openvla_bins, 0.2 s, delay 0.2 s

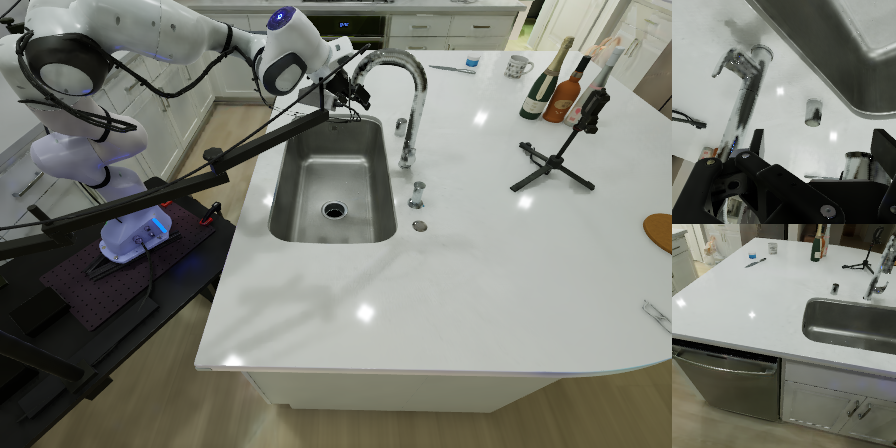R 65 -365 923, 54 24 81, -71 -39 59, 88. Camera 705, 0 -66 -75

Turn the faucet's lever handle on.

154 150 137 100 127 100 254
